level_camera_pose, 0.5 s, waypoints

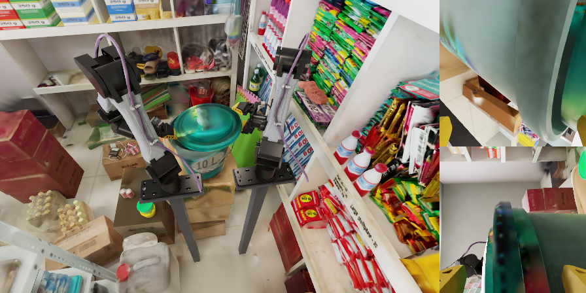R 65 583 673, -90 10 43, 8 100 -5, 70. L -206 615 540, 73 67 13, 65 -75 13, 93. Camera 638, 0 76 65, 100 0 0
R516646418410510543508600495070 L448654385573567513565425513093

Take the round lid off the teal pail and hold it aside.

R516646418410509543508600495009 L449655385574567513565425512093
